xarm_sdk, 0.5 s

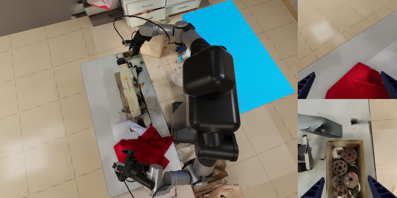R 457 -503 47, 54 19 -82, 34 -94 0, 70. L 437 330 202, 78 -20 -59, -26 -97 -2, 103. Camera 260 203 1123, 2 -27 -96, -100 -5 0
right.set_servo_cartesian([457.0, -503.5, 47.3, 179.8, -34.9, 20.1])
right.set_gripper_position(573)
left.set_servo_cartesian([436.8, 329.9, 202.4, -178.1, -53.6, -16.6])
left.set_gripper_position(850)

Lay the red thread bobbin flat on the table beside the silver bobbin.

right.set_servo_cartesian([460.4, -500.0, 68.3, 180.6, -34.1, 11.7])
